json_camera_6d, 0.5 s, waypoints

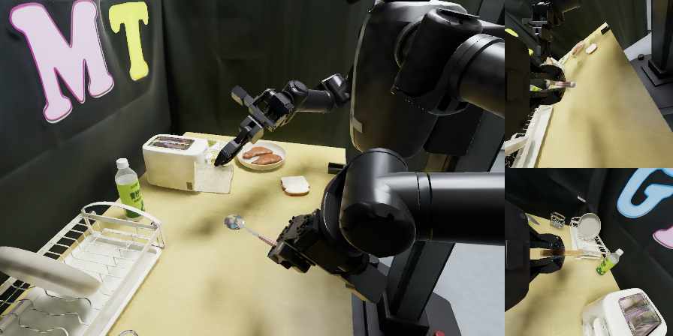R -99 -13 887, -70 71 -10, 5 19 98, 12. L 53 165 648, -20 27 94, -55 77 -33, 13. Camera 662, 0 -85 -52
{"right": {"position": [-0.099, -0.013, 0.887], "rotation": [-0.716, -0.678, 0.167, 0.049, 0.189, 0.981], "gripper": 0.012}, "left": {"position": [0.053, 0.165, 0.648], "rotation": [0.811, 0.584, 0.009, -0.549, 0.767, -0.333], "gripper": 0.013}}

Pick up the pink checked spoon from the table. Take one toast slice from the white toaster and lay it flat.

{"right": {"position": [-0.088, 0.020, 0.882], "rotation": [-0.728, -0.653, 0.211, 0.036, 0.271, 0.962], "gripper": 0.011}, "left": {"position": [0.050, 0.162, 0.646], "rotation": [0.856, 0.513, 0.065, -0.468, 0.823, -0.321], "gripper": 0.000}}
